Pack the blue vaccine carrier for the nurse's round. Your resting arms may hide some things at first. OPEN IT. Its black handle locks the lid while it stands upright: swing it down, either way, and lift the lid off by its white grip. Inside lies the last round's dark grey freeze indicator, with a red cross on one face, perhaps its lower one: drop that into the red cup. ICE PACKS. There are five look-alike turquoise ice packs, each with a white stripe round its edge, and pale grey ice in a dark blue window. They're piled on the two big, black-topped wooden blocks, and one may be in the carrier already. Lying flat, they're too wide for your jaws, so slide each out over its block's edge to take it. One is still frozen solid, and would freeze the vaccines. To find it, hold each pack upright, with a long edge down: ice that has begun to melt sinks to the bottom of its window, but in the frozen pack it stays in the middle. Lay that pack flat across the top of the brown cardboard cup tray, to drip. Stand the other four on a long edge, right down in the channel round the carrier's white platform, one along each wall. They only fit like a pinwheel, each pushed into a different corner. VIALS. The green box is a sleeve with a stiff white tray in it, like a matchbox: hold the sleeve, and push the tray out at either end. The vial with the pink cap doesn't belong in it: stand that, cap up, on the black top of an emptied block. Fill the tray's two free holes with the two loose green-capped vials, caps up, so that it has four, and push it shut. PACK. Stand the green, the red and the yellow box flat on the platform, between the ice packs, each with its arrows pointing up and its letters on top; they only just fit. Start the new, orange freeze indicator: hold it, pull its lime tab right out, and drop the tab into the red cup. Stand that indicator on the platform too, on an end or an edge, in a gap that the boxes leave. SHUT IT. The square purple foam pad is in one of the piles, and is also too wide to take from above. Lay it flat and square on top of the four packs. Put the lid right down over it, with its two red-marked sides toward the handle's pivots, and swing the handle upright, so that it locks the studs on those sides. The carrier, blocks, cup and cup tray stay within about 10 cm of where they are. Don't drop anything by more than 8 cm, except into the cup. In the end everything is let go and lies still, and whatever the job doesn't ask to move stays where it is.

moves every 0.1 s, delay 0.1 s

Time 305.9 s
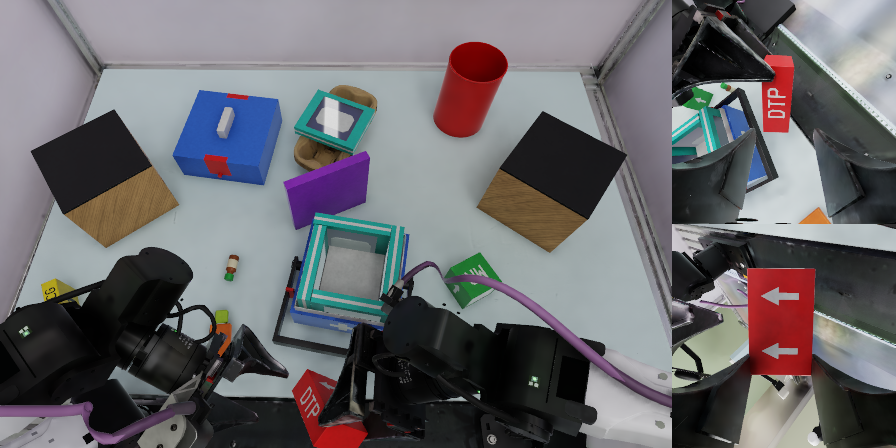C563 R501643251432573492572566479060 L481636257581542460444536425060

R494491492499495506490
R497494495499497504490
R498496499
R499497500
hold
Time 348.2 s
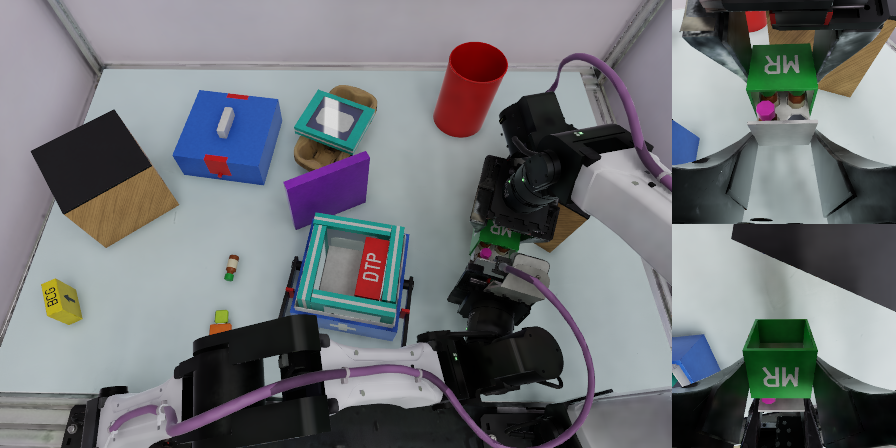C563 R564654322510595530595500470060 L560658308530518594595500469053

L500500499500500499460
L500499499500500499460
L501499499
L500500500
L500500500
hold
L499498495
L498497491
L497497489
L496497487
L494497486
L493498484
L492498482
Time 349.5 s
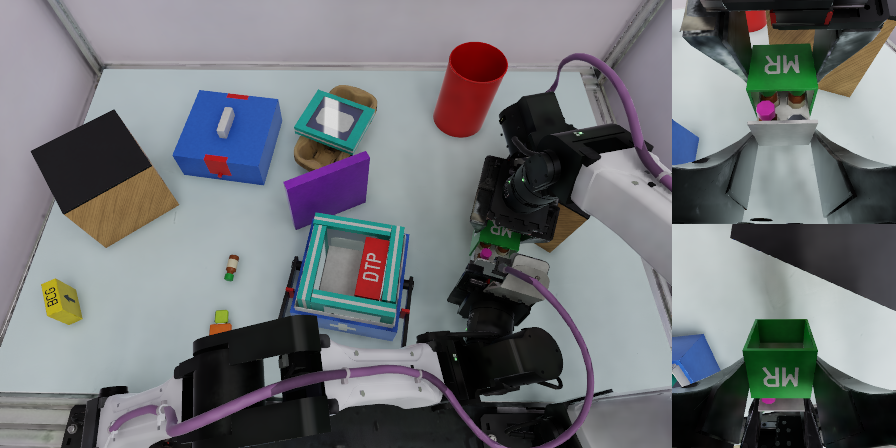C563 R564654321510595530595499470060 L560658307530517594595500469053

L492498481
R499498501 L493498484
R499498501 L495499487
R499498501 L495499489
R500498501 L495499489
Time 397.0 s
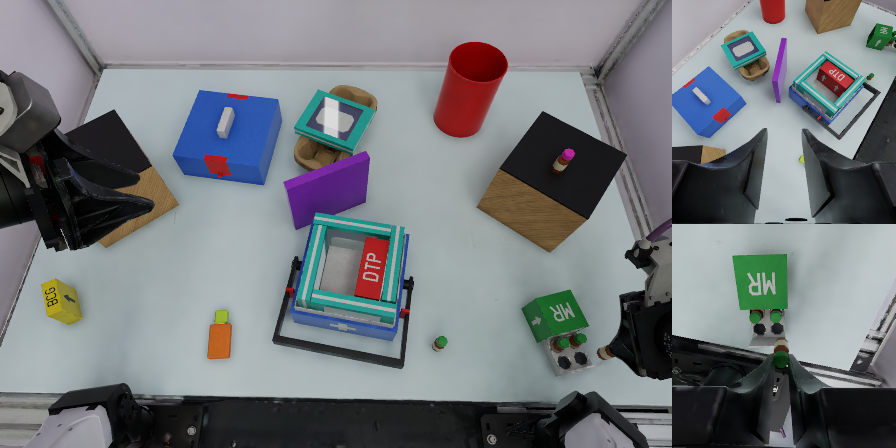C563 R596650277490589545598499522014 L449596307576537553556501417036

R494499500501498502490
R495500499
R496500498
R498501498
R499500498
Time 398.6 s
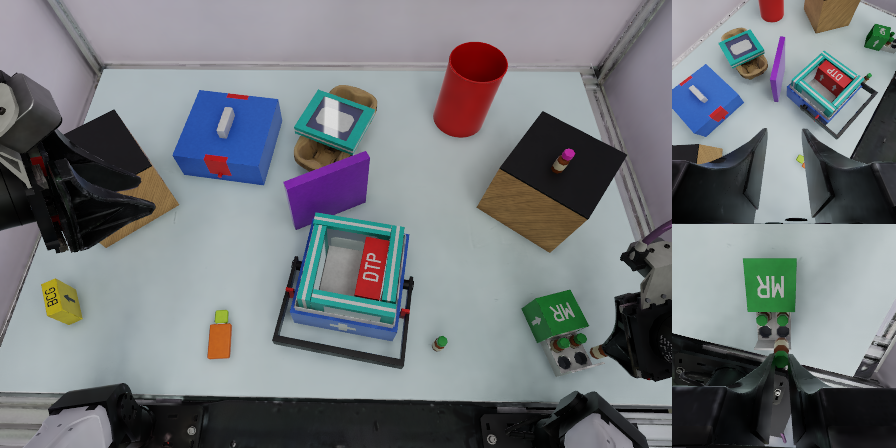C563 R594652277487588546597502524014 L449596306577537552557499418036

R505516504503501498490
R506517504502501498490
R505517505
R504515504501500499490
R502513502
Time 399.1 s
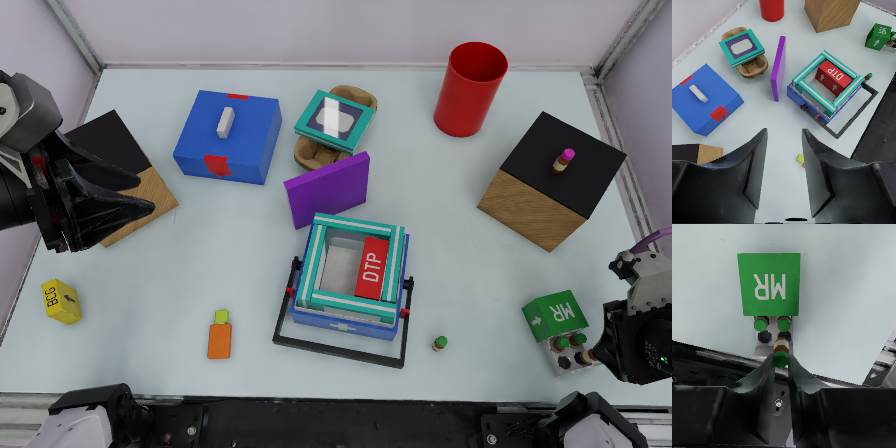C563 R593658276487588546597502524014 L449597306576538552557500418036

R503508502
R503505502
R503503503
R504502503
R503502503
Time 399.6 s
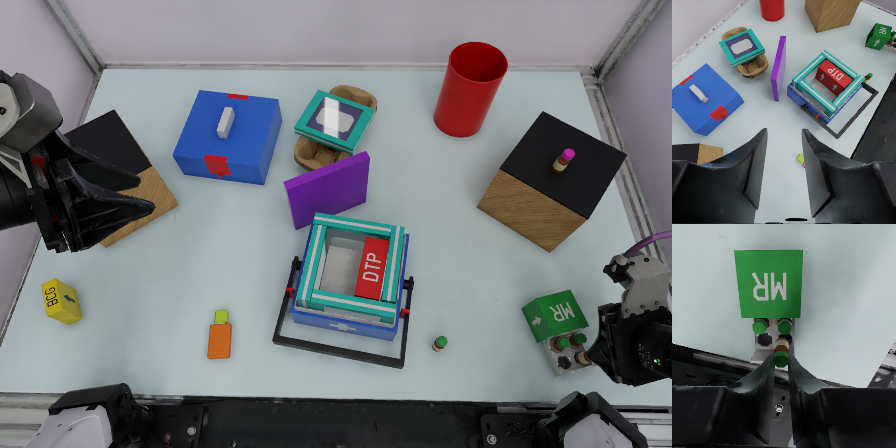C563 R593660276486588546597503524014 L449597306576538553557500418036

R503502503
R502502502
R502501502
hold
hold
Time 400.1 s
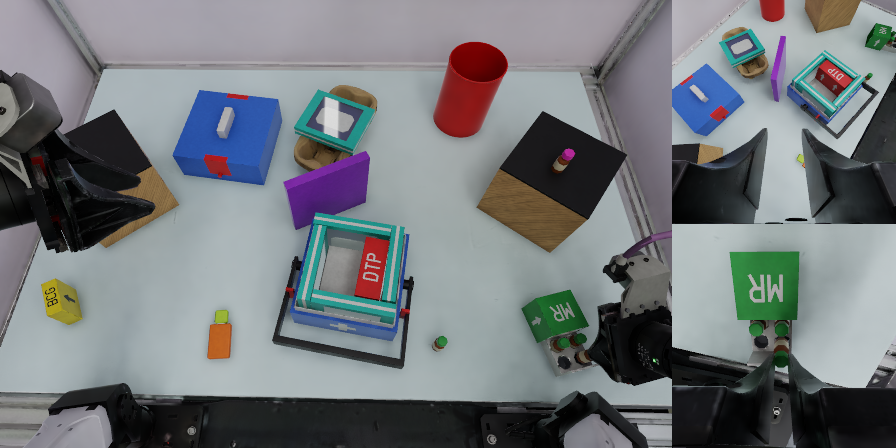C563 R594660277487587547597501524014 L449596306576538553557500418036

hold
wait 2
R500502500
R500504501
R500506501
R500507501
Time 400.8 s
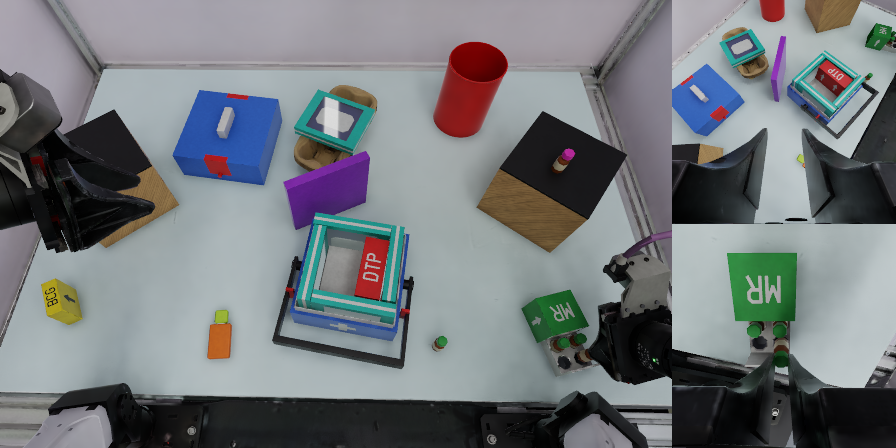C563 R594661277488587547597501524014 L449596306576538553557500418036

R501507501
R501507501
R501506501
R500506500500500500490
R500504500
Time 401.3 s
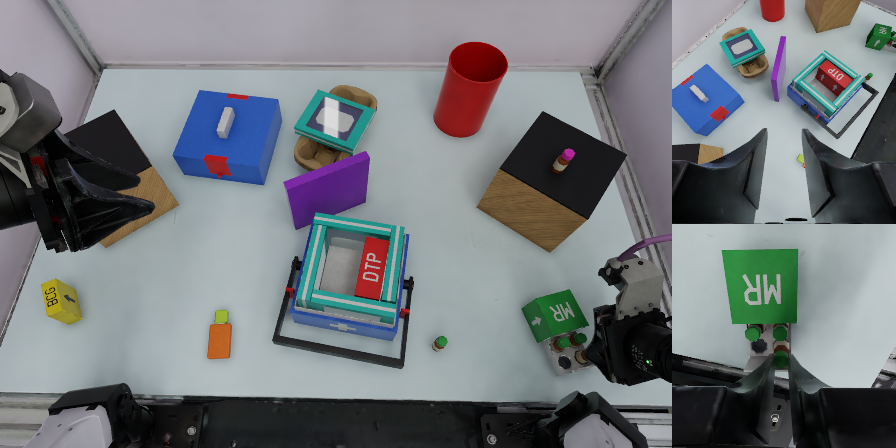C563 R594664277488587547597501524014 L449596306576538553557500418036

R500502500
hold
hold
R500500500500500500514
R500500500500500500510
R500500500500500500509
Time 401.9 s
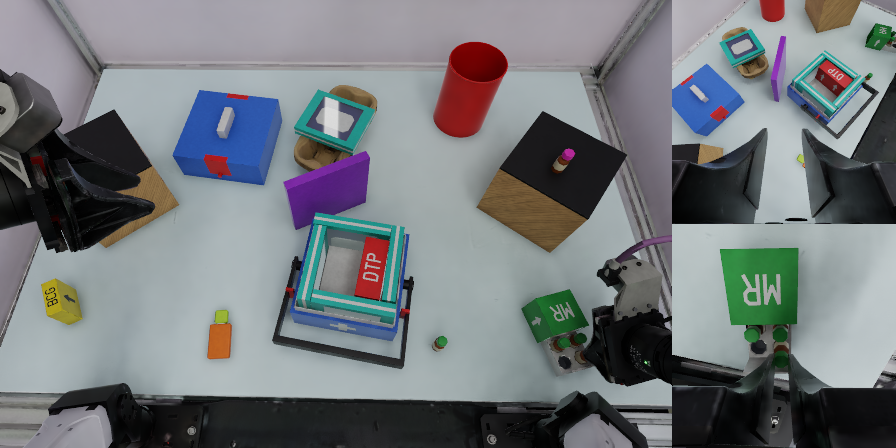C563 R594664277488587547597501524020 L449596306576538553557500418036

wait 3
R500498500
R500495500
R499491500
R499486499
R498480498499500501500
R498475498498500502500
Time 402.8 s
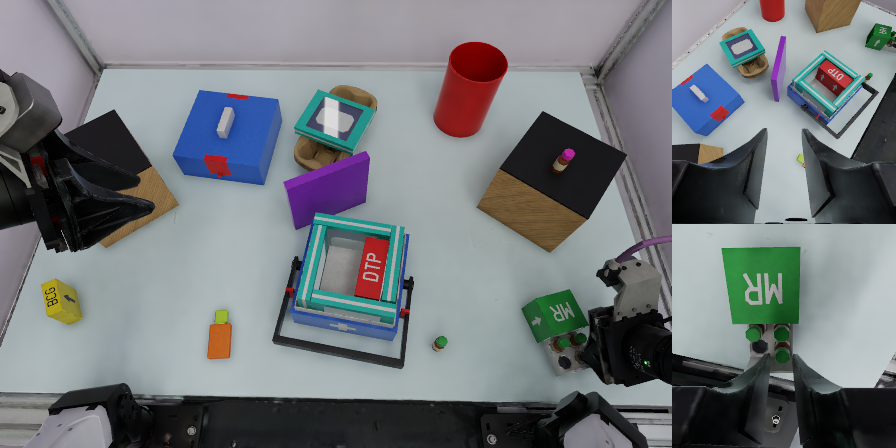C563 R594664277487588547597501524024 L449596306576538553557500418036

R498464498
R497457498
R498462498499500501500
R498472499499500501500
R497486497
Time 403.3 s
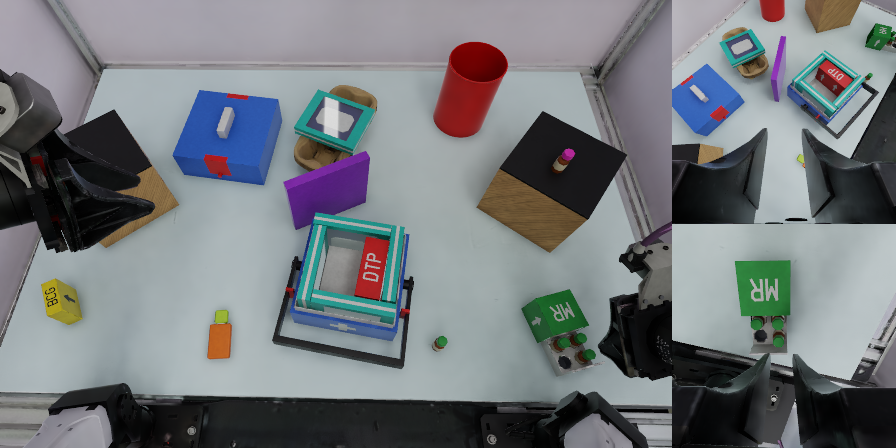C563 R595652278489587548597499524024 L449596306576538553557500418036

R497491497
R498492498
R499491499
R500491500
R501491501
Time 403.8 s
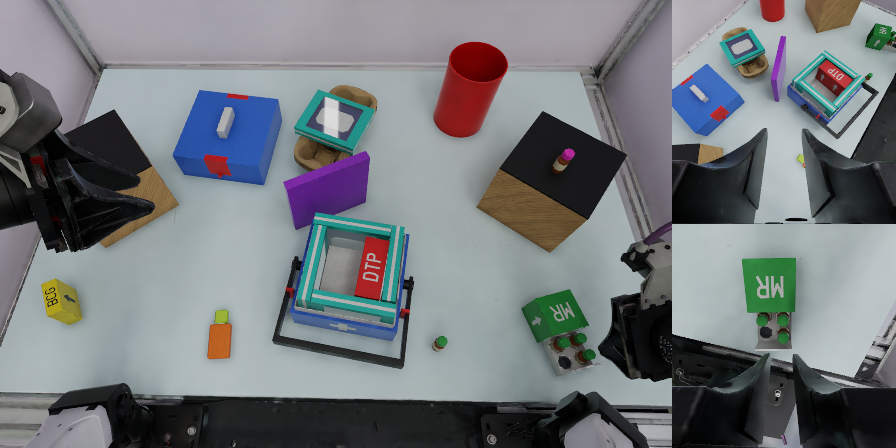C563 R594651277487588546597502524024 L449596306576538553557500418036

R501493501
R500497500
hold
hold
hold
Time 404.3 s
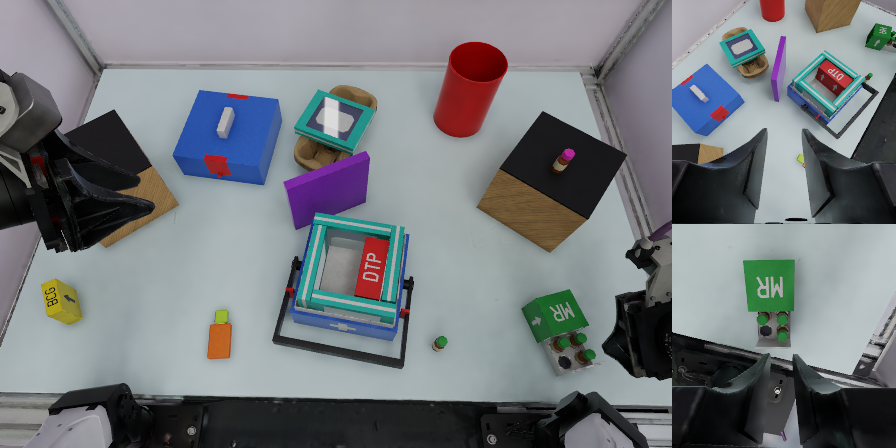C563 R594649277487588547597502524024 L449596306576538553557500418036

hold
R491501499500493499509
R481503498500486499509
R462505502501471498508
R448508505501460497500
R435512506501450498500
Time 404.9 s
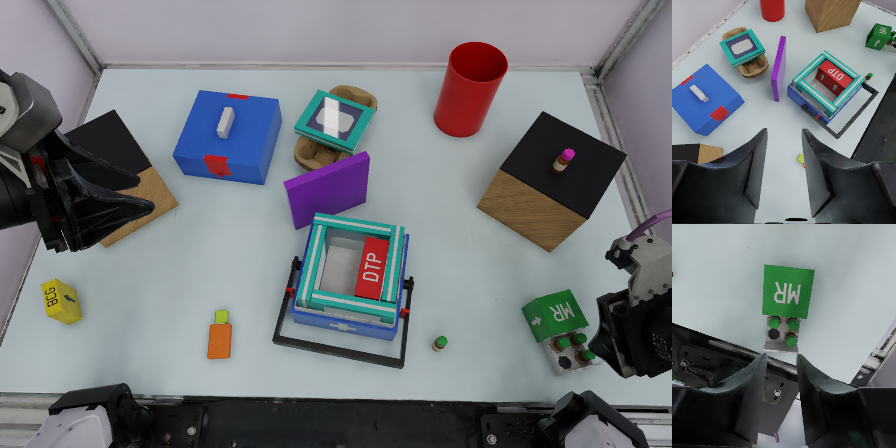C563 R585648279477587544588499548033 L449596306576538553557500418036

R430518504498447499500
R430515506500447498500
R430511511504446498500
R433511511505448498500
R436511511505450498500
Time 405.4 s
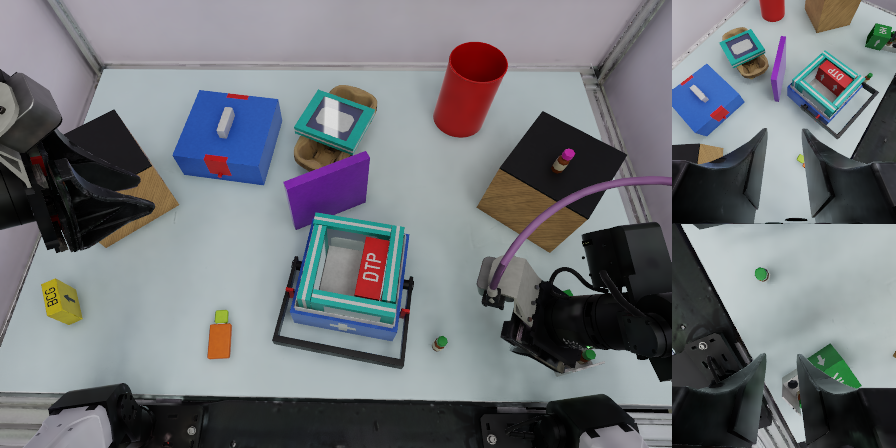C563 R555651278452587512525500597033 L449596306576538553557500418036

R446509512506458499500
R452504513507464500500
R469504510506475501500
R481503504504483501500
R491503502503491501500
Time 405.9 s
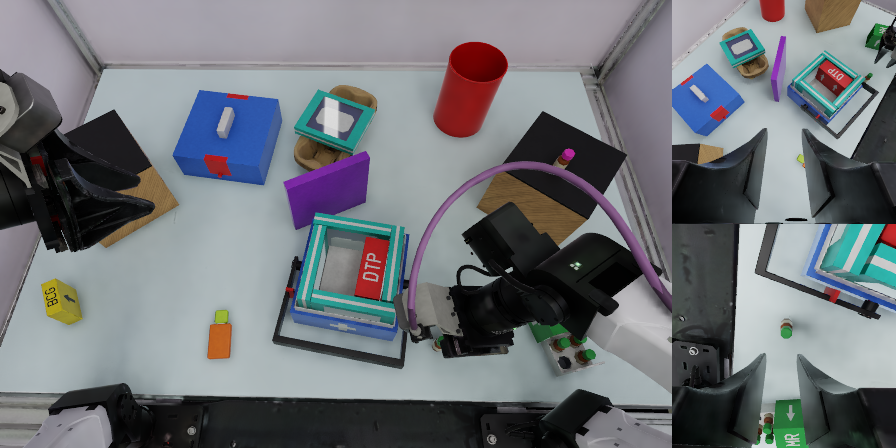C563 R540655279455589490483502599033 L449596306576538553557500418036

R495502502502495501500
R496500503503497501500
R496500503502497501500
R496499503503498501500
R497499503503498501500
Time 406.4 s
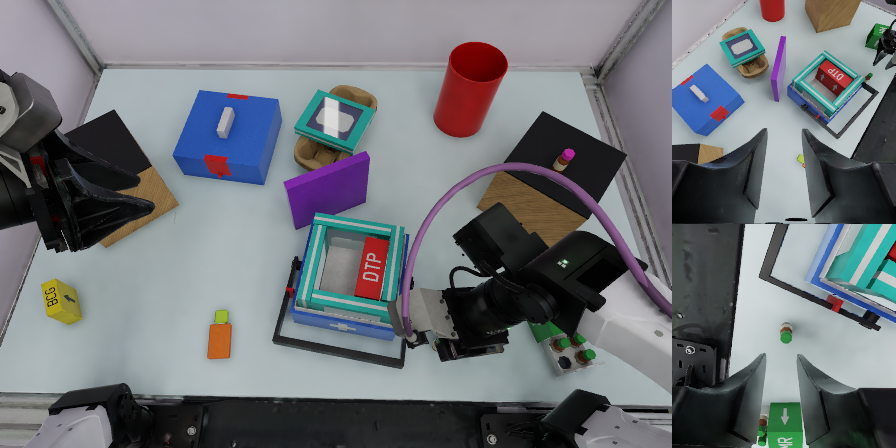C563 R539656279456589488478503598033 L449596306576538553557500418036

R497499503502499501500
R499499503
R499500502
R500500502
hold
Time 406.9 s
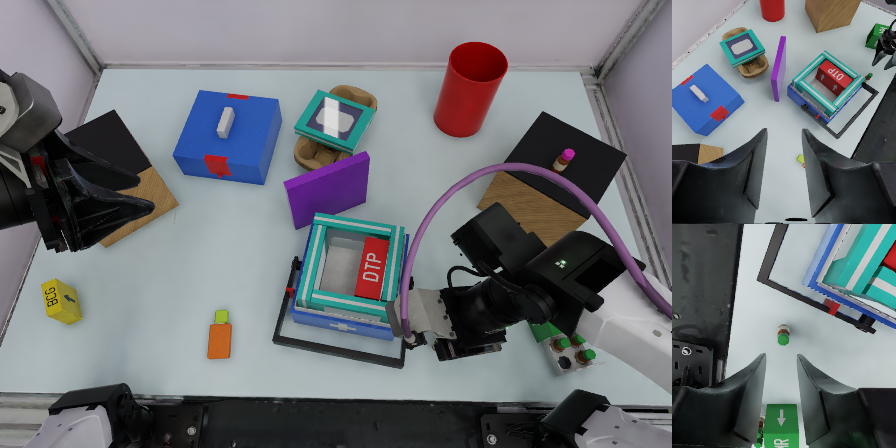C563 R538656280456589489477501597033 L449596306576538553557500418036

hold
hold
R498510503502500501500
R495520506503500502500
R496530505
R500539499
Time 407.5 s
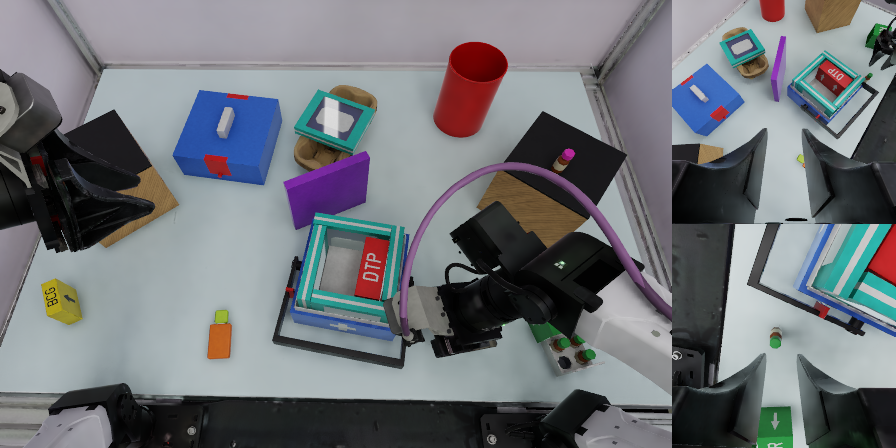C563 R537658282453588492477496597033 L449596306576538553557500418036

R503536494497500498500
R504530493497500498500
R503520493497500498500
R504515493498500498500
R504511492497500498500
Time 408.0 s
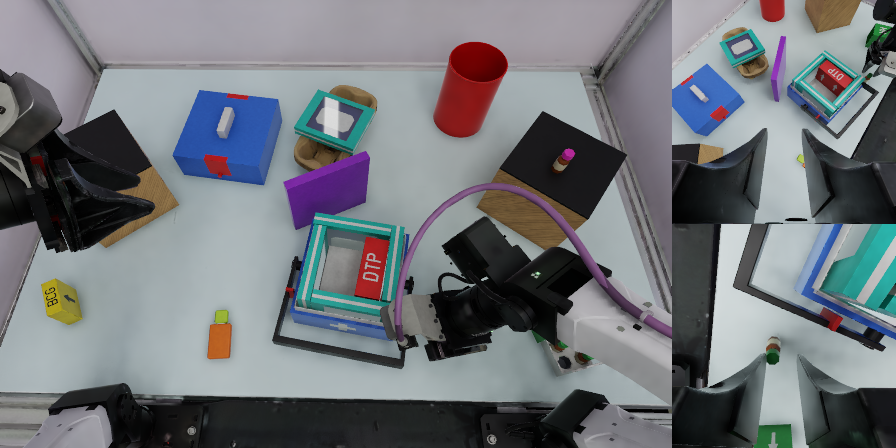C563 R537665282454588492477497597033 L449596306576538553557500418036

R505511492497500498500
R506511491497500498500
R506511491497500497500
R505509492497500497500
R503505495
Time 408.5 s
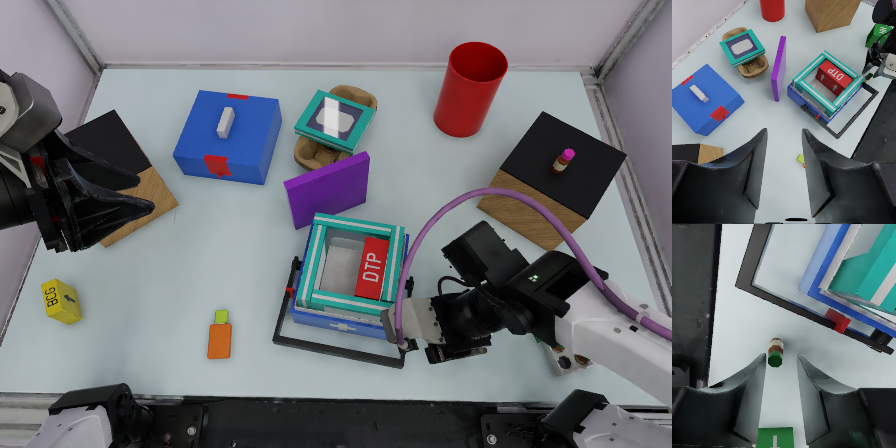C563 R537667281454588490476498597033 L449596306576538553557500418036

R502502498
R502501499
hold
hold
R501500500500501500467
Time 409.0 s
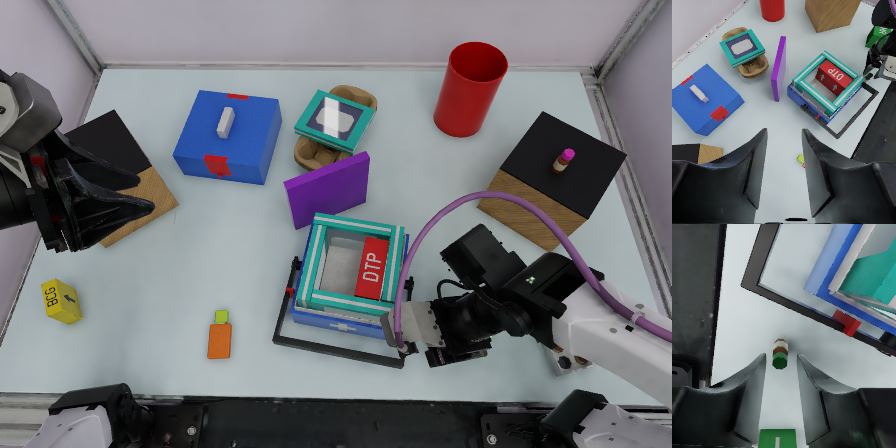C563 R538668280455589489476499597033 L449596306576538553557500418036

R501500500500501500467
R501500500500501500478
R501500500500501500487
R501500500500500500487
R501500500500500500487
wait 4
R503487498499501499490
R505475495498502498490
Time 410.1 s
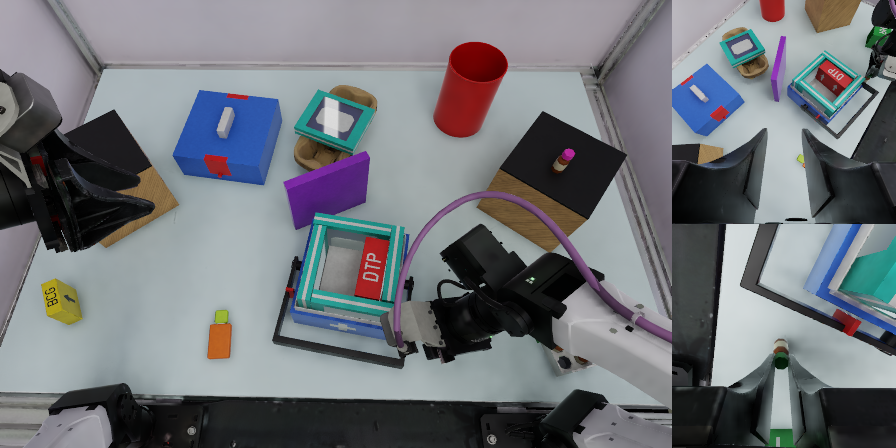C563 R538668280455589489476500597014 L449596306576538553557500418036

R510458496498508498490
R510442500499515499490
R526450499499534499490
R543465493496551498490
R556480488494561497490
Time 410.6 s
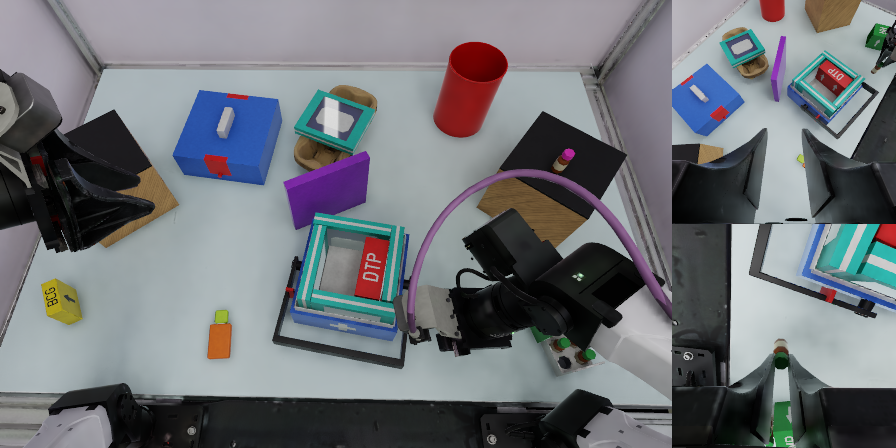C563 R542654280454589498493499600014 L449596306576538553557500418036

R559488487493565497490
R557490488494565498490
R556487492495564500490
R555486493497564500490
R556486493497563501490
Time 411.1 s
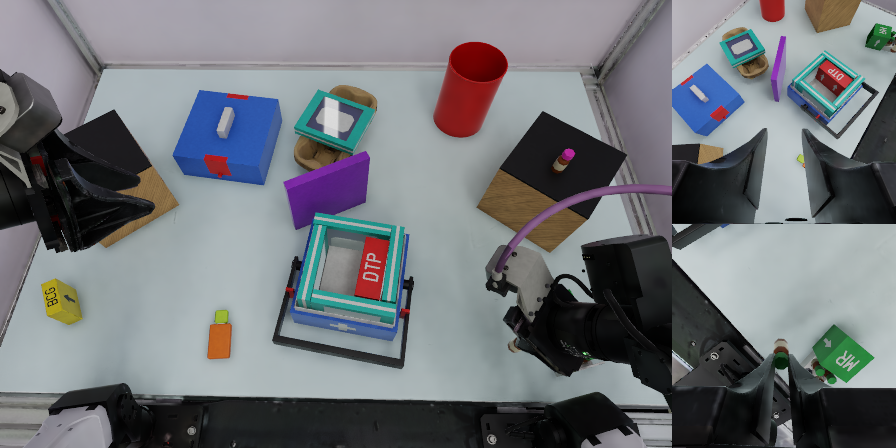C563 R564648278466588533568498573014 L449596306576538553557500418036

R556487495499562500490
R557486498502562500490
R547493502503550499490
R538499504504539498490
R522505504503521498490
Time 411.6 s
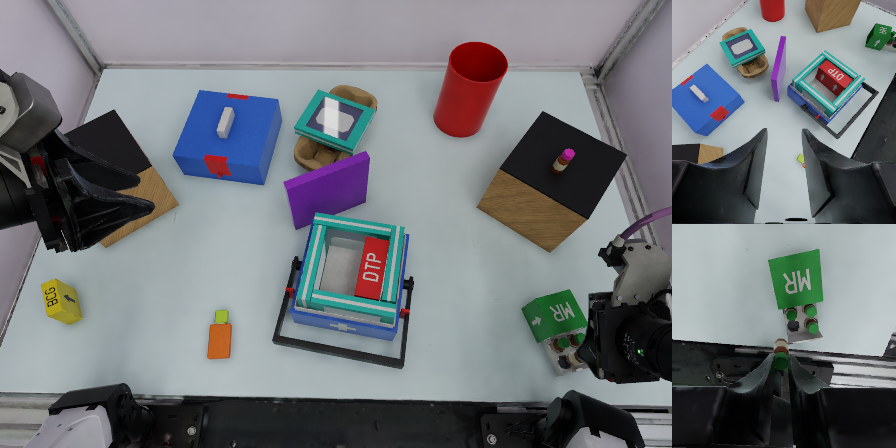C563 R584647274498590544600501502014 L449596306576538553557500418036

R511510504502510499490
R505507504502504499490
R505501506503501499490
R505496508503501498490
R505495508503501498490
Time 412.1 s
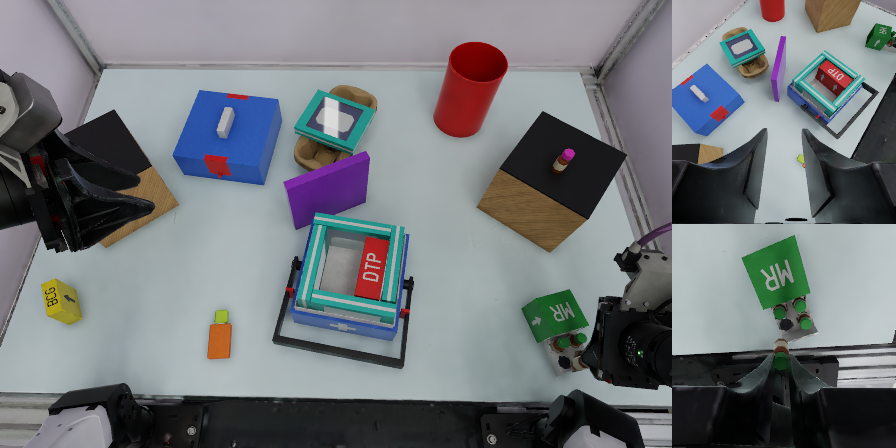C563 R587651273503590543600502491014 L449596306576538553557500418036

R504496508503500498490
R505496507503501498490
R505496507503500498490
R503497505
R502497503
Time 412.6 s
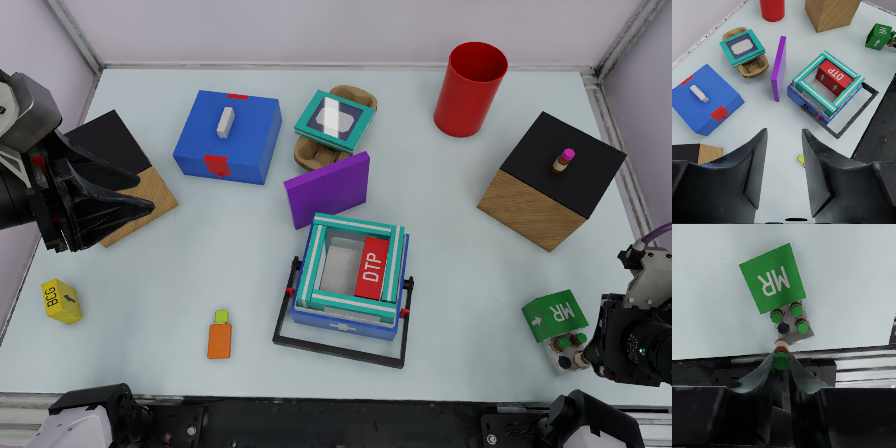C563 R588651275504589545599501490014 L449596306576538553557500418036

R501498502
R501498501
hold
hold
R500498500
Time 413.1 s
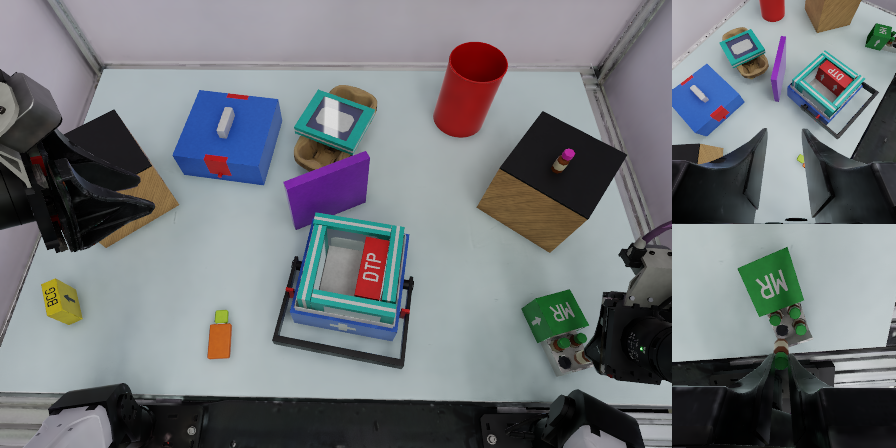C563 R588651275504589546599500490014 L449596306576538553557500418036

R500498500
R500498500
R500498500
R500498500
R500498500
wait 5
R500502501501500500490
R501504503503499499490
R501509504503499499490
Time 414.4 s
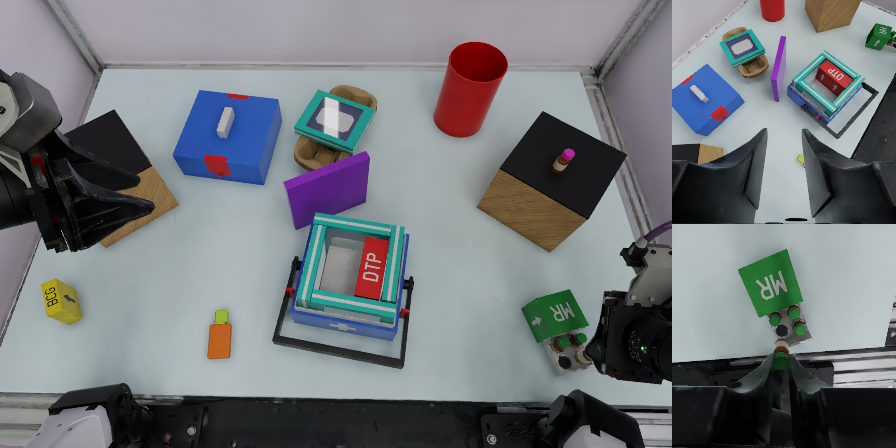C563 R588650275505588546599500490014 L449596306576538553557500418036

R501514504
R500521503
R499526501
R499526501
R499525501
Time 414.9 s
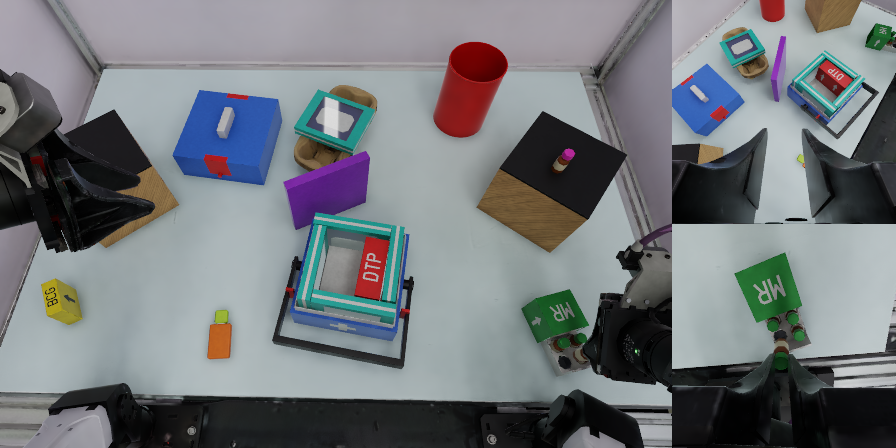C563 R589653276506587549599499490014 L449596306576538553557500418036

R498524500499499502490
R497523498498499502490
R497519498498499502490
R498514498
R498511499
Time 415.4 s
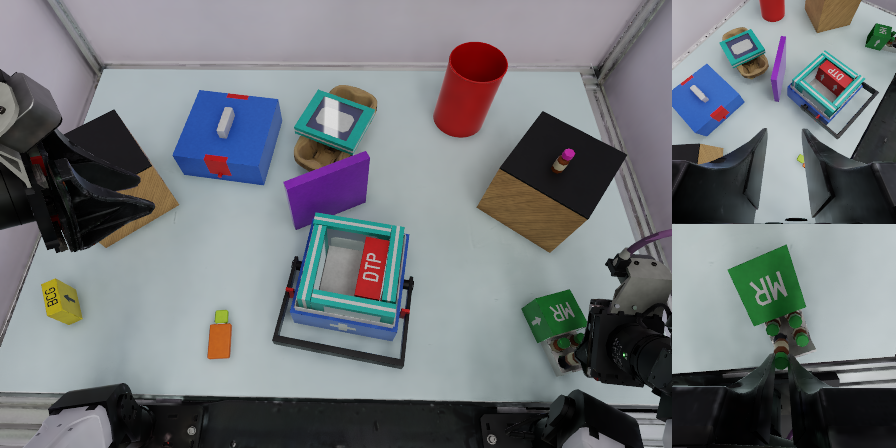C563 R588658276506588548599499490014 L449596306576538553557500418036

R498510499
R498511499
R498511499
R498509499
R498505500
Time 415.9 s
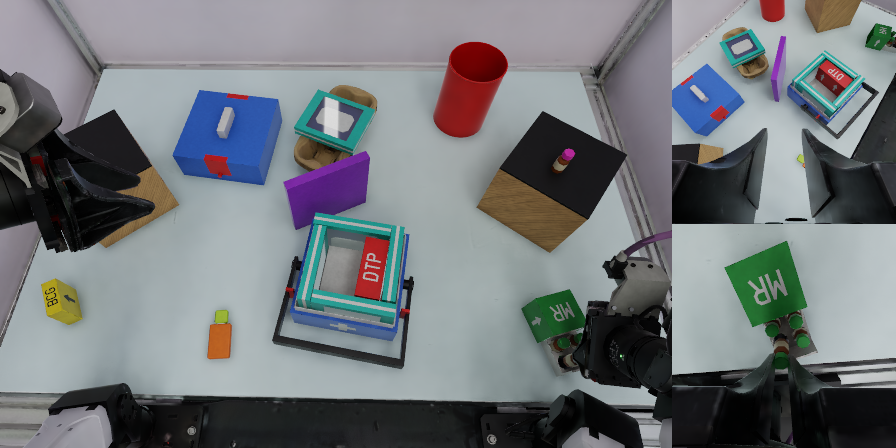C563 R588660275505588547599499490014 L449596306576538553557500418036

R499501501
hold
hold
hold
hold
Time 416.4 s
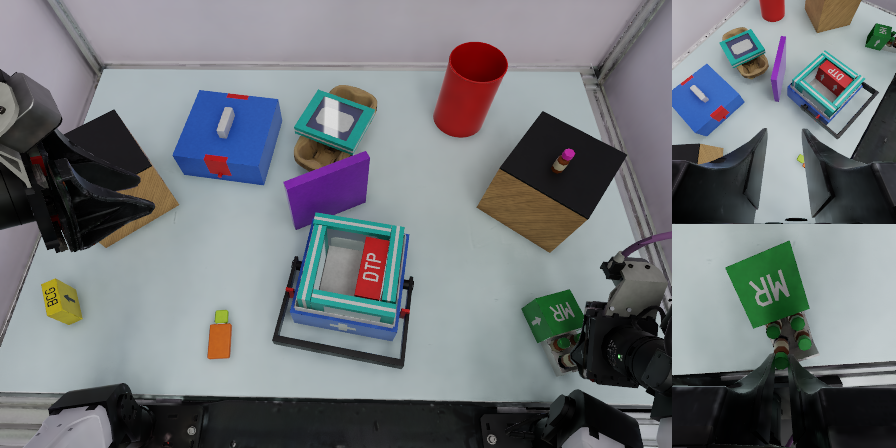C563 R588661275504588547600500491014 L449596306576538553557500418036

R500503500
R501504501
R502506502501500500490
R502505502
R502506502
R501505502
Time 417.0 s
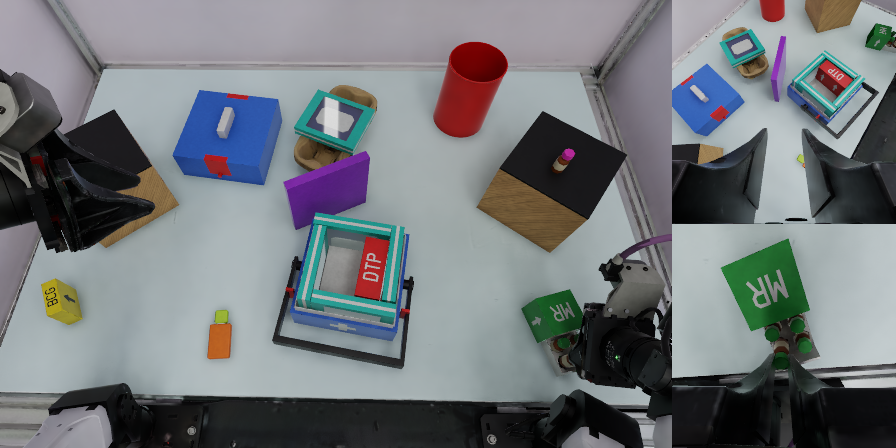C563 R588663275504588547600501490014 L449596306576538553557500418036

R500506501500500499490
R499505500499500500490
R499503499
R500501499
hold
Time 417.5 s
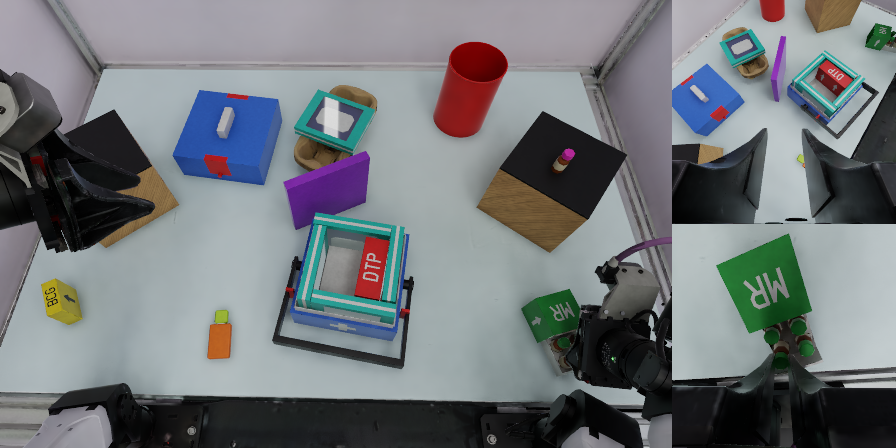C563 R588664275504588547600501491014 L449596306576538553557500418036

hold
R500501499499501500514
R500501499499501500510
R500501499499501500509
hold
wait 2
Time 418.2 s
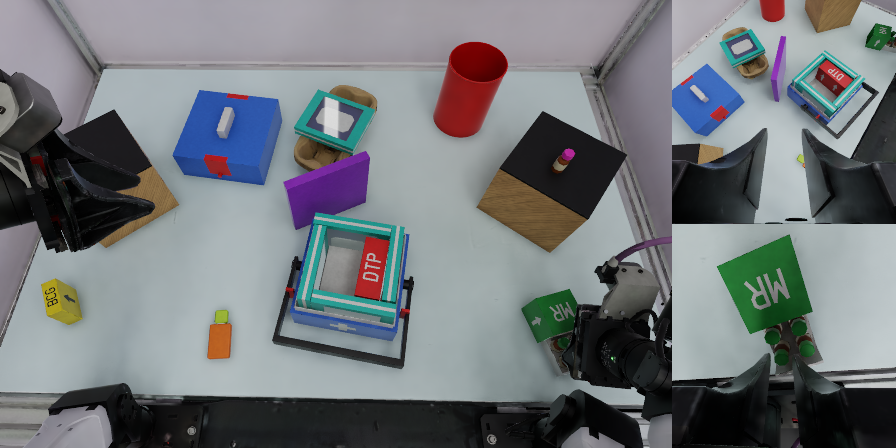C563 R588665276504588547600501491024 L449596306576538553557500418036

R501499499
R501496499
R500492499
R500487498
R499481498
R499475497
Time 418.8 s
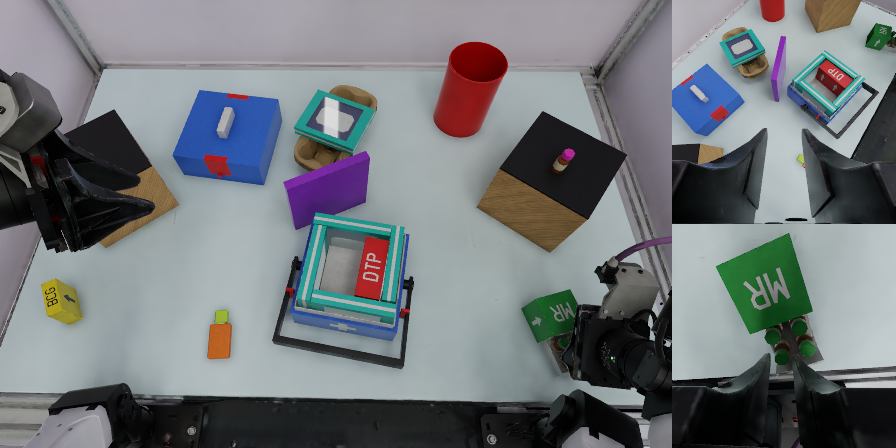C563 R588664275504588546599501490024 L449596306576538553557500418036

R499464498
R499456497
R500460499
R500470499
R499484497
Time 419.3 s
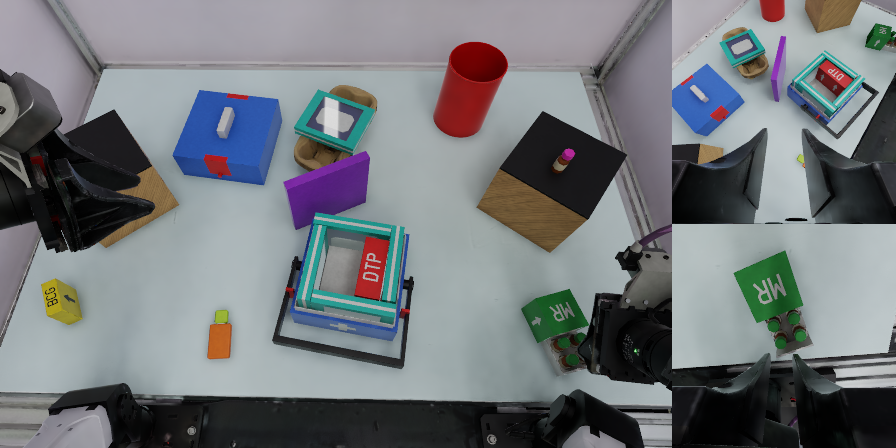C563 R589652276505588548599500490024 L449596306576538553557500418036

R498490496
R499490498
R500490499
R501490500
R501490500
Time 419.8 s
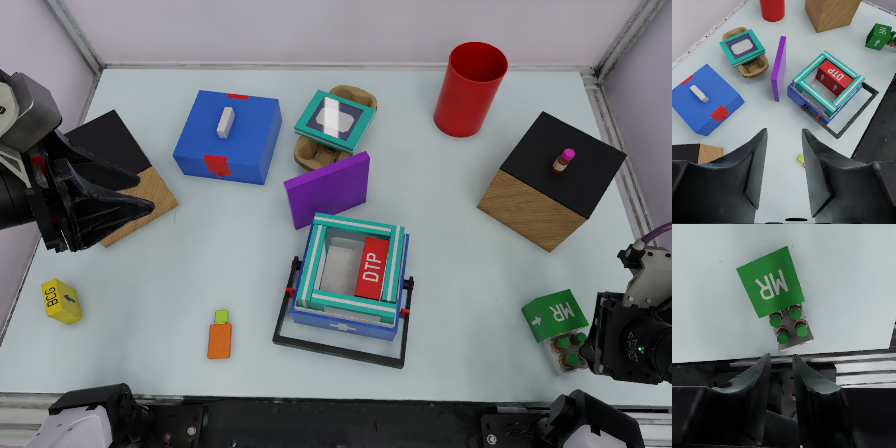C563 R588652275504589546599501490024 L449596306576538553557500418036

R501491500
R500495500
hold
hold
hold
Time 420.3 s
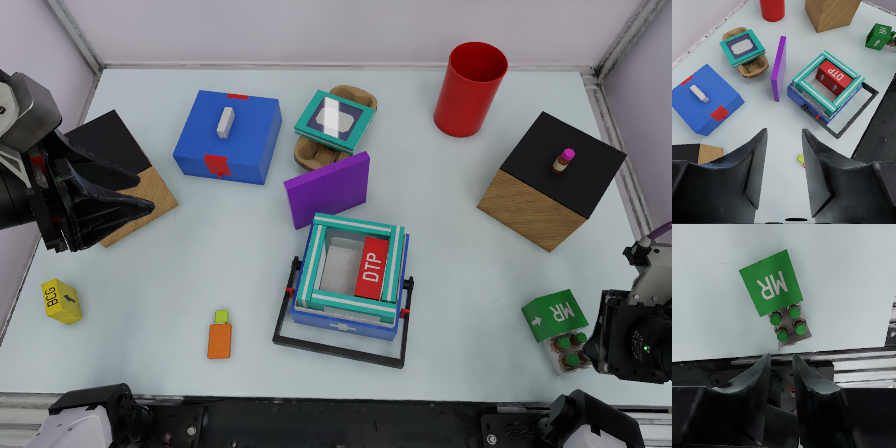C563 R588649275504589546599501490024 L449596306576538553557500418036

hold
hold
R502497513501496497540
R504494525501491495540
R502496542498482495540
R500499555496477495516
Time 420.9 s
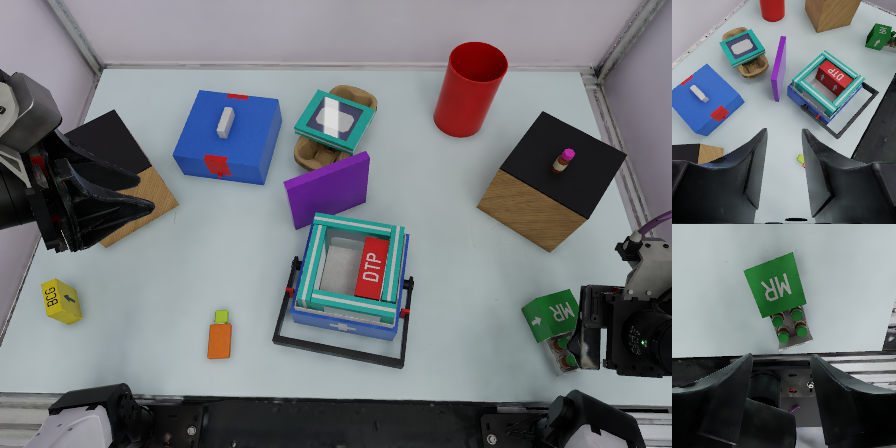C563 R587649279501590543600500499067 L449596306576538553557500418036

R498502555495477496512
R497503550495478496500
R499502533498485497500
R499501520499490498500
R500501509500494498500
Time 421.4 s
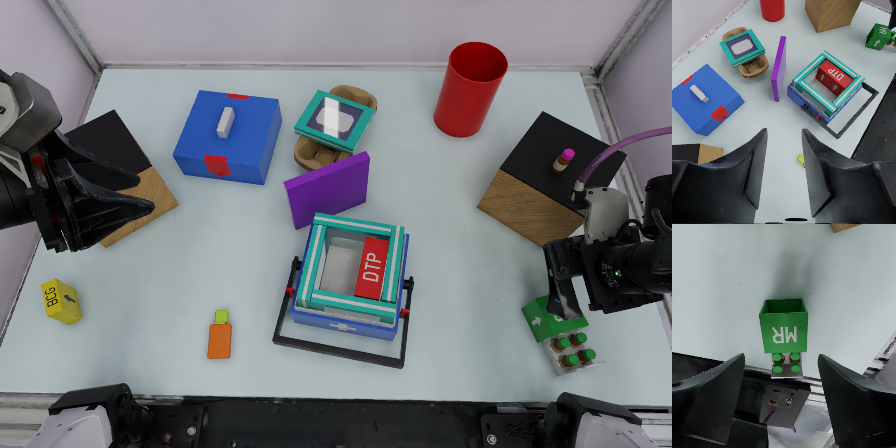C563 R586651293492595530598502522078 L449596306576538553557500418036

R500500505501496499500
R500499504502497499500
R500498504503498499500
R500498504503498499500
R500498504502499499500
